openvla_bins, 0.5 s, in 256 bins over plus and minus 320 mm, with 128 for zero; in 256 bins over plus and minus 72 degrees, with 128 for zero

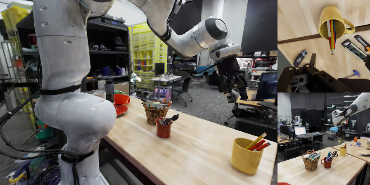R 376 33 504, 22 96 -17, 88 -12 46, 82. Camera 409, 0 -97 -24

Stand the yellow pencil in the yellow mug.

done
